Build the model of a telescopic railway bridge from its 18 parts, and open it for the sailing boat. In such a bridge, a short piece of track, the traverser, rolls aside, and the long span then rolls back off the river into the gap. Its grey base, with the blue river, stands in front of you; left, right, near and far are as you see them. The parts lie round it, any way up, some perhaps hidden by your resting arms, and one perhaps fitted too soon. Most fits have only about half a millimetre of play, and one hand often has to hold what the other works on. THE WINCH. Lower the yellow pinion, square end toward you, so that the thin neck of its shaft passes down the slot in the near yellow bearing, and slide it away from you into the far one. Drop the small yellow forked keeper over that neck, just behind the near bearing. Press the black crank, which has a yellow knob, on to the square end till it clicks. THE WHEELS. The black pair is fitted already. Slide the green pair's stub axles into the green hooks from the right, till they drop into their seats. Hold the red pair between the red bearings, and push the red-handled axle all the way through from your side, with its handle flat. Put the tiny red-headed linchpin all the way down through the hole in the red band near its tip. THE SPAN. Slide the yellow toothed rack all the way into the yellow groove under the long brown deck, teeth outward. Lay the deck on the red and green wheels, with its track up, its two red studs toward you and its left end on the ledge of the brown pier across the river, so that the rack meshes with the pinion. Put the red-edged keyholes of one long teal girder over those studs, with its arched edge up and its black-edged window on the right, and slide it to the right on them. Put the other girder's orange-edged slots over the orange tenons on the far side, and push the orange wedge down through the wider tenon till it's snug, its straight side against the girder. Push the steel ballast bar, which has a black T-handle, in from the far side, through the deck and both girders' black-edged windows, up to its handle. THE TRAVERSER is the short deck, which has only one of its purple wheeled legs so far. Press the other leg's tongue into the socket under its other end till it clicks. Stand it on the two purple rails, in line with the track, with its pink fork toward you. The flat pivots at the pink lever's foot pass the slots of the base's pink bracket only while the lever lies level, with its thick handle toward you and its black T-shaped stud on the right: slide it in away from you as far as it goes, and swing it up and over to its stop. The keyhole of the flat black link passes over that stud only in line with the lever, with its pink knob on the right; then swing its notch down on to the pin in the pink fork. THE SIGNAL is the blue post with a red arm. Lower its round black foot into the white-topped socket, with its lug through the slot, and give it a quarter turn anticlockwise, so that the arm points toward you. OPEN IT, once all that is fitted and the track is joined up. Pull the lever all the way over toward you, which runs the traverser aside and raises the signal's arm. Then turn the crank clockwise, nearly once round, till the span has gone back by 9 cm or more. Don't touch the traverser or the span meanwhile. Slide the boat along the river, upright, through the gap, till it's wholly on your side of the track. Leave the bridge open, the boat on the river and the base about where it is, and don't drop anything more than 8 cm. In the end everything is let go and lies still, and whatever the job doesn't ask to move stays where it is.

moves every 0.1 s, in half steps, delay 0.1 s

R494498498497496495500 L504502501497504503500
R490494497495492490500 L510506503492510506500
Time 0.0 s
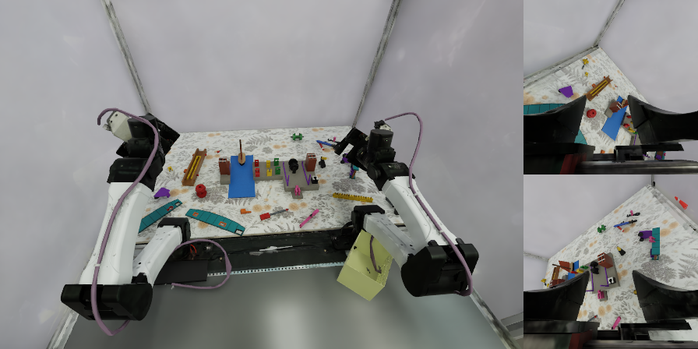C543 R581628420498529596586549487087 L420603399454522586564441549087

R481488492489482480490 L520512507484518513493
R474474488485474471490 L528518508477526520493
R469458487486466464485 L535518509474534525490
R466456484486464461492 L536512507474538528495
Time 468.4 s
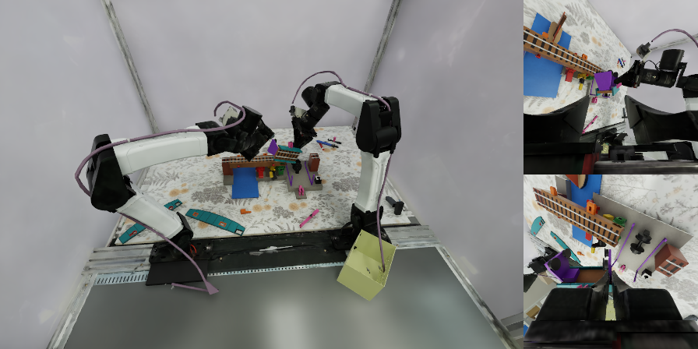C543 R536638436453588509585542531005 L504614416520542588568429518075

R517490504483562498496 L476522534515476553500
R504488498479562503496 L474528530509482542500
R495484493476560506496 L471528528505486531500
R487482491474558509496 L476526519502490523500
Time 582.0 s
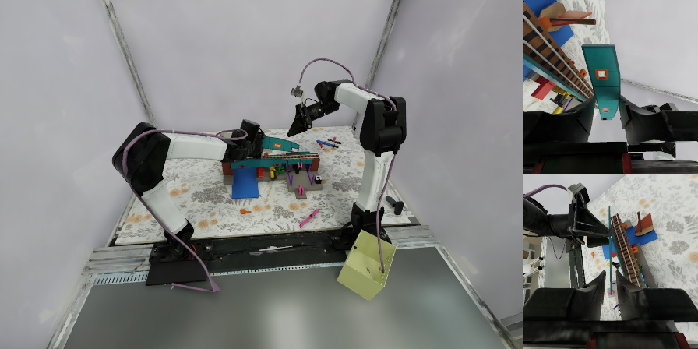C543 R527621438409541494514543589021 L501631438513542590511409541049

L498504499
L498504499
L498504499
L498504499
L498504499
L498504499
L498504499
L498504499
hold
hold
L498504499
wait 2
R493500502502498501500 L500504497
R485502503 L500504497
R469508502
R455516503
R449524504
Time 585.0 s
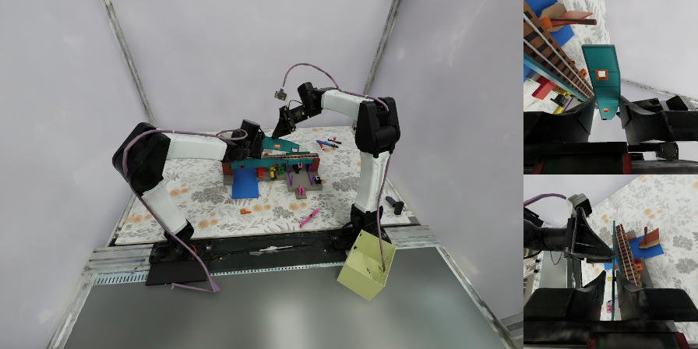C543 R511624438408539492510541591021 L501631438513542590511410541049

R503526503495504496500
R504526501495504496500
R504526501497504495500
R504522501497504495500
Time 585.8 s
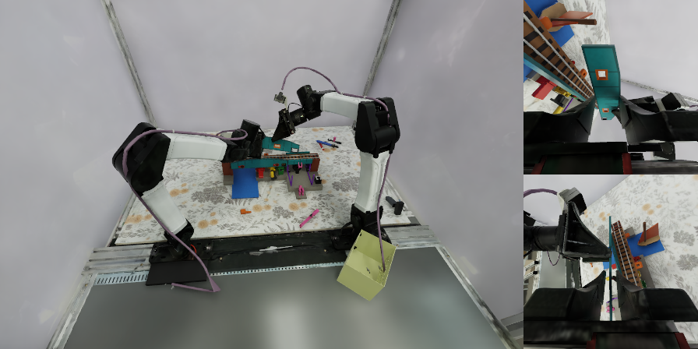C543 R512627438409541494513542590021 L501631438513542590511410541049

hold
R500500500500500500480
R500500500500500500480
R500500500500500500487
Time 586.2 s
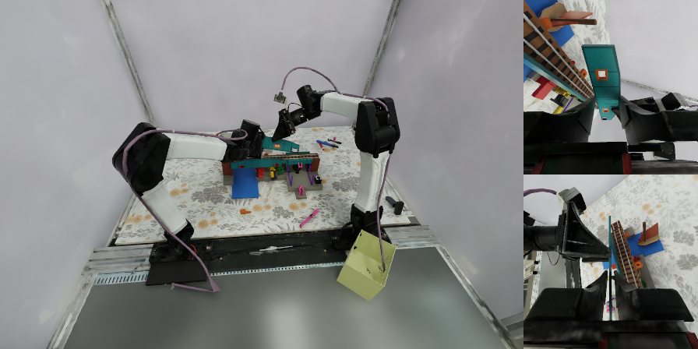C543 R512627438409541494513542590005 L501631438513542590511410541049

hold
hold
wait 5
L500500500500500500515
L500500500500500500515
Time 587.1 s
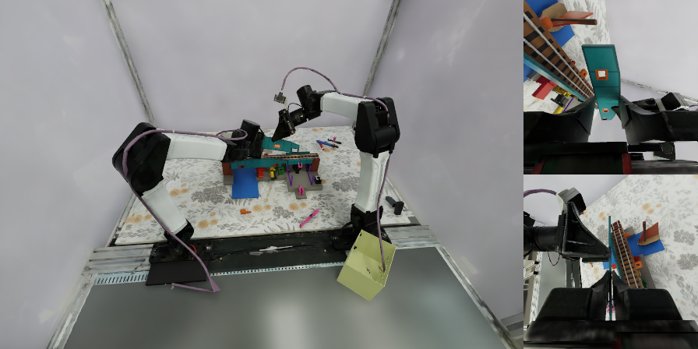C543 R512627438409541494513542590005 L501631438513543590511410541049

L500500500500500500514
hold
hold
hold
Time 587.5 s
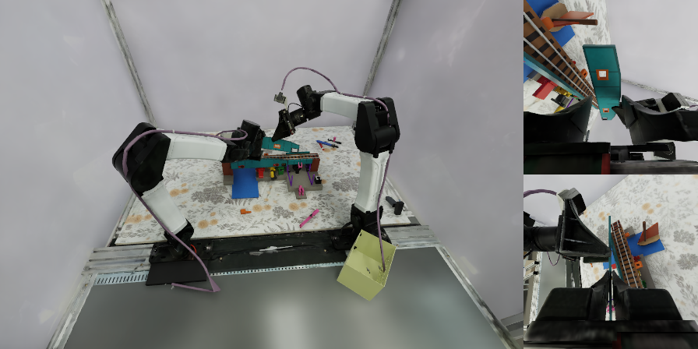C543 R512627438409541494513542590005 L501631438513543589511410541062

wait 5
L500496494
L499492486
R500498506506498500496 L495488469502502504500
R500498513513498498496 L491484455503504508500
R490500533525496495496 L485494453509506521500
R481502552536494492496 L481504460514508533500
R462502562545488491496 L479520466519510545500
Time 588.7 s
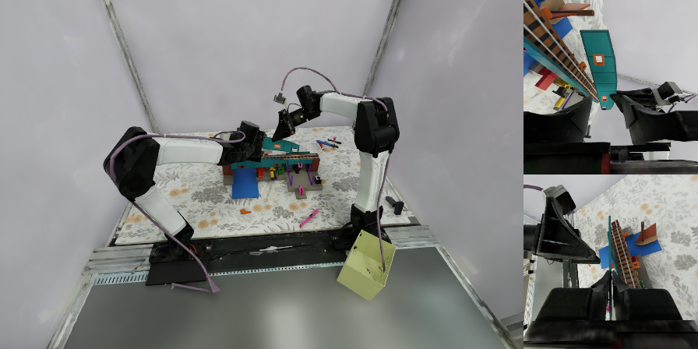C543 R511629441410543495513536592005 L502629431516540590516409538062

R449502559549482489496 L482524472522512551500
R446506548550478490496 L485516474527514552500
R449512541549476489496 L487504475529516552500
R467524535538478493496 L487502478529514552500
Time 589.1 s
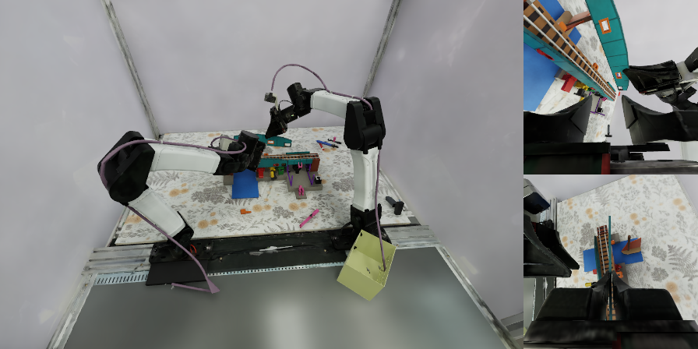C543 R503631449412548497504514599005 L500635425516537591539413529062

R480530536530480496496 L487504481529514552500
R491540529521484497496 L488508487528510553505
R495542522516486500496 L485514490527510555505
R497538516513490500496 L485514495526506556505
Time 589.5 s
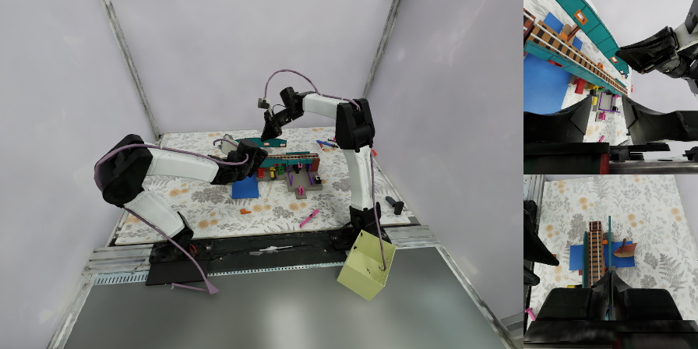C543 R500639453414550494495504600005 L499638421516531594561422515067

R497536513510492503496 L484518500523506556500
R497540510507496504496 L485522505521502558500
R498550509505496504496 L484532510519500561500
R496544507 L484536513518498562500
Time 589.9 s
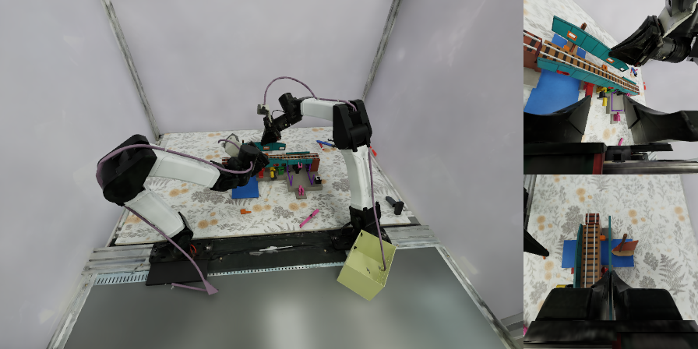C543 R500646454414551493493501600005 L498641420513526596578438506068

R497532510 L483536514516496561500
R496514507 L482534518514494560500
R496500507 L480532520514492560500
R496496505 L479534521512490560500
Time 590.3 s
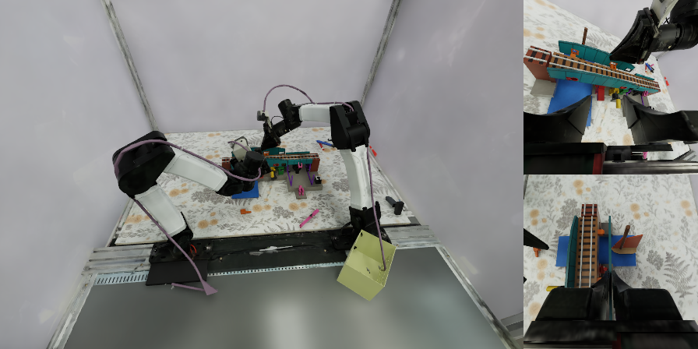C543 R500650454414551493492500600005 L497647422507523597592461503068

R497496503 L479532521512488560500
R499496502 L480526523511488557500
L483518523513488553500
L489502528510490538500
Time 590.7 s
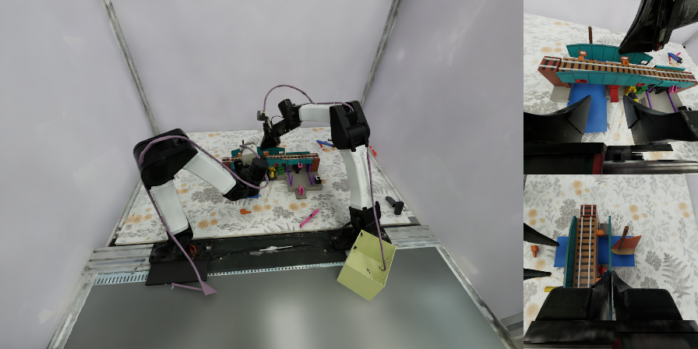C543 R500650455414551494492499600005 L494655424497522598599489505068

L495488530510492522500
R498498496 L498480533508494512500
L501480533508496507500
L498486530506494505500
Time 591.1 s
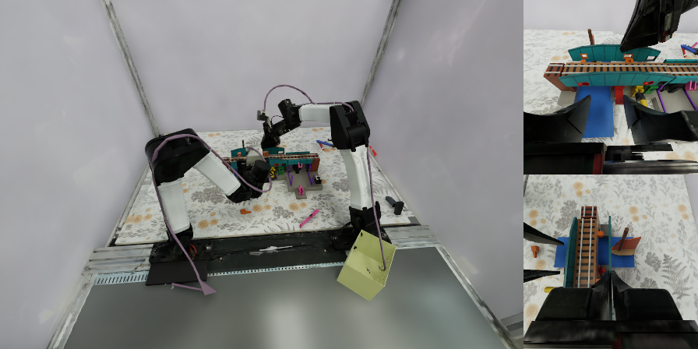C543 R500650454414550493491499600005 L494655426495519598600498506068

L499490528505496504500
L504488530
L504488530
L506488526
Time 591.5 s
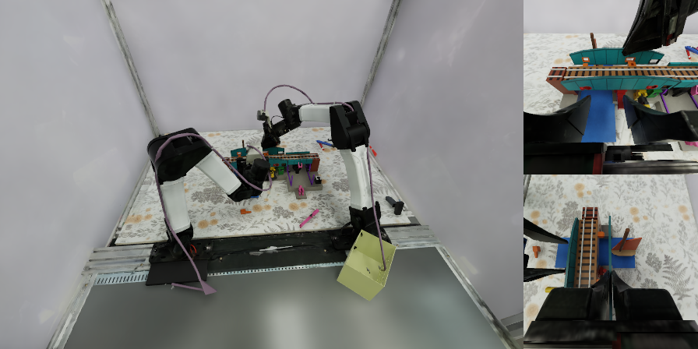C543 R499650454413549493491499600005 L492655428493518598600500507068

L509492521
L510494516
L508494515
L508494515
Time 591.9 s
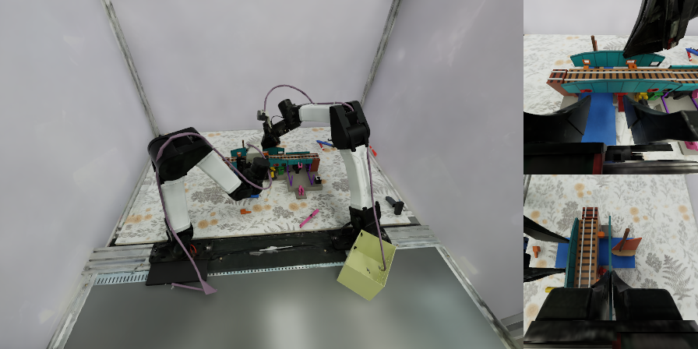C543 R499650454413549493491499600005 L492654429493517598600500507068

L508494515
L507494514
L505496510
L502498504
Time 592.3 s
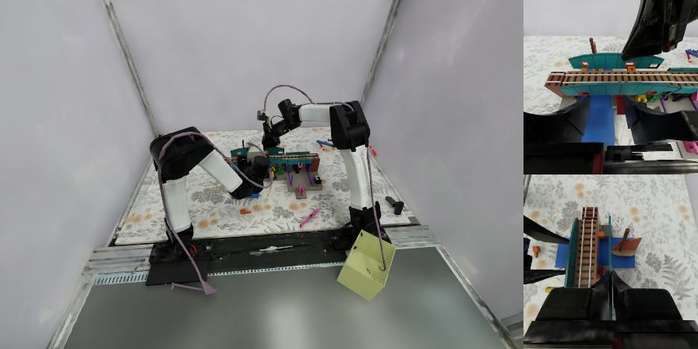C543 R499650454413549493491499600005 L493654430493517598600500507068

hold
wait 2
R500502497498502499496 L499500502
R500502494 L499500504
R501504493 L499502507
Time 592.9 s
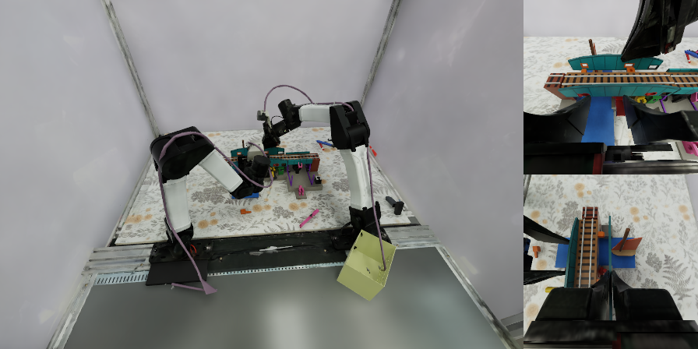C543 R500651454414550492491500600005 L493654431493517598600500507068

R501498493500502497496 L499502510
R498492496 L501502508
R497486500 L501500508
R499486502 L500498506
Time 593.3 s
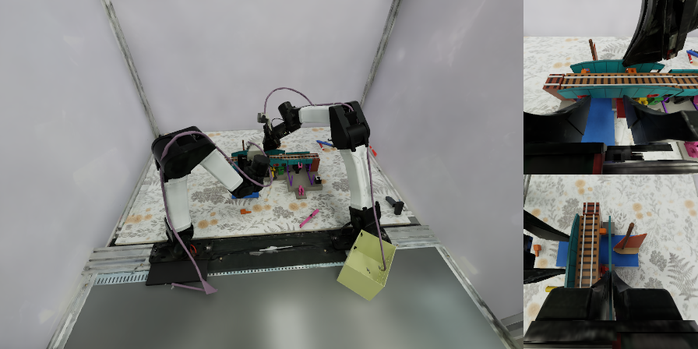C543 R500652453414550492491501600005 L493654432493517598600500507068

R499486502 L502498504
R499486502
R499486502
R500486503
R500486503
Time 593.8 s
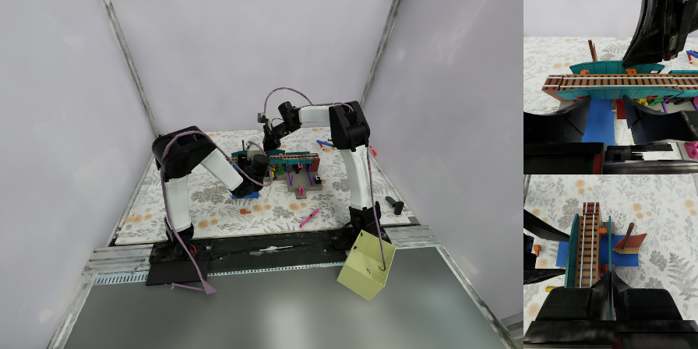C543 R500652453414550492492502600005 L493654433493517598600500507068

R499486502
R499486502
R497486500
R497488500
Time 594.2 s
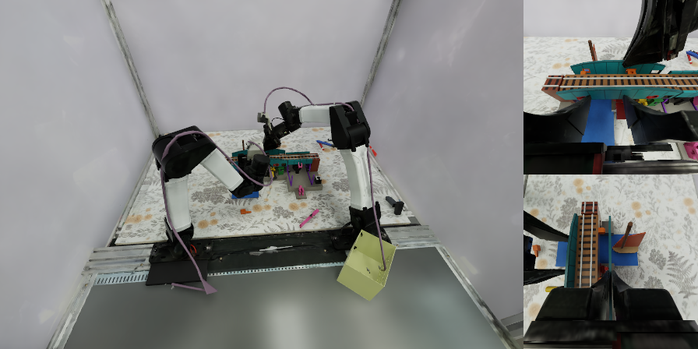C543 R500651453414551493493501600005 L493654433493517598600500507068

R497494500
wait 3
R497500497
R495498496500498503496
R495498496
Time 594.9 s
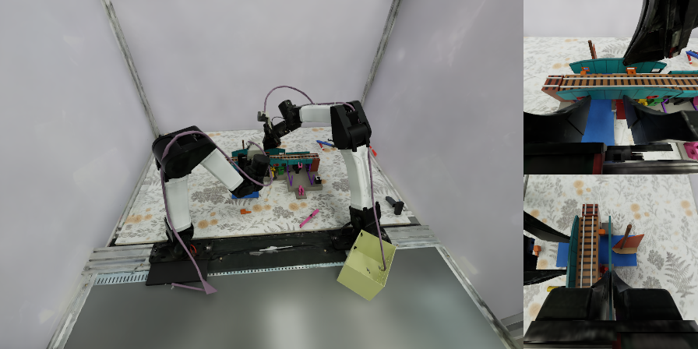C543 R500651453414551493492500600005 L493654433493517598600500507068

R497498497
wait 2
R497498497
R498496496
R498498496
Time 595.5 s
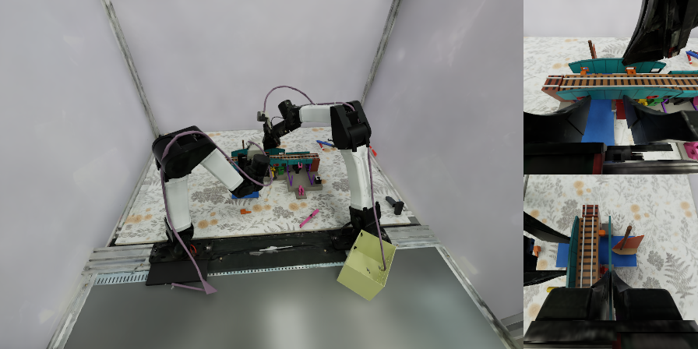C543 R500650453414550494492500600005 L493654433493517598600500507068

R500498494
R500500494
R501502493
R500502494
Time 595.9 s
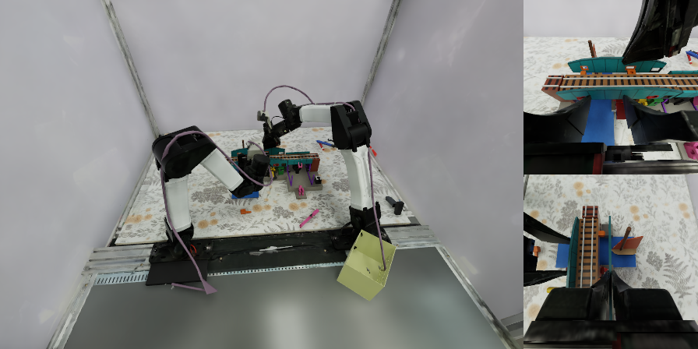C543 R500650453414550494493499600005 L493654433493517598600500507068

R500500494
hold
hold
R500500497497498500496
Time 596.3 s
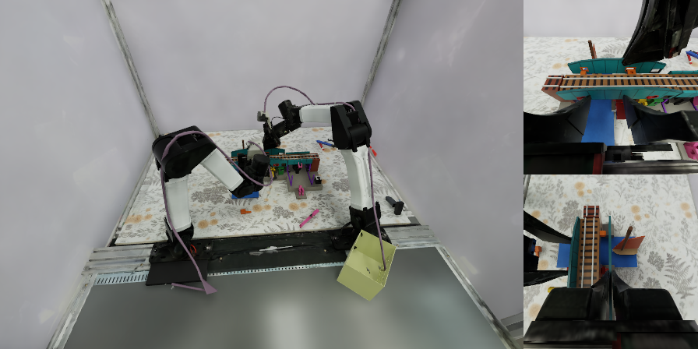C543 R500650453414550493492500600005 L493654433493517598600500507068

hold
hold
hold
hold
